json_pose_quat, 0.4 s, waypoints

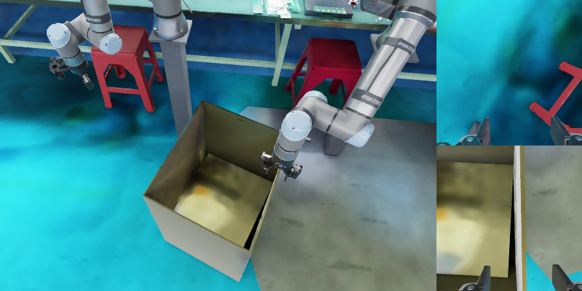R -574 -12 632, 2 1 -100, -31 -95 -1, 67. L -195 834 629, 22 8 -97, 77 59 22, 67. Camera -1091 153 1555, 56 5 -83, 11 -99 1
{"right": {"position": [-0.574, -0.012, 0.632], "rotation": [0.005, -0.988, 0.156, -0.009], "gripper": 0.067}, "left": {"position": [-0.195, 0.834, 0.629], "rotation": [0.082, 0.443, 0.889, 0.084], "gripper": 0.067}}

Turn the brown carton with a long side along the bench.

{"right": {"position": [-0.584, 0.002, 0.548], "rotation": [0.013, -0.984, 0.176, -0.001]}, "left": {"rotation": [0.081, 0.443, 0.889, 0.084]}}
